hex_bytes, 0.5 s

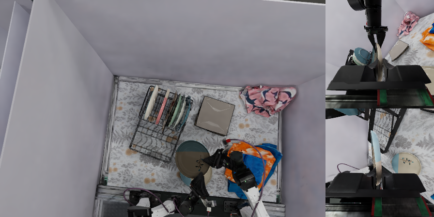R 232 1257 -90, -72 59 36, 64 76 4, 14. L 211 1269 -176, 58 -21 79, 57 79 -21, 13. Camera 1533, 0 99 15, 100 0 0

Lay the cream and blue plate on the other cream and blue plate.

7F07FE8048008037F6FFF8037FE805800800800FFF
